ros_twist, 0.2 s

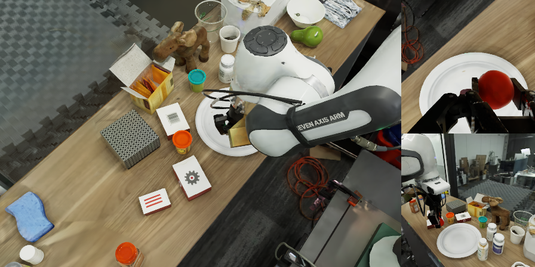R 476 16 109, 3 -1 -100, 65 76 1, 38. Camera 281 404 898, 30 -36 -88, -77 -64 0

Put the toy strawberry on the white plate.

twist: {linear: {x: 0.035, y: -0.041, z: -0.141}, angular: {x: 0.01, y: 0.00, z: -0.73}}
gripper: {position: 0.000}
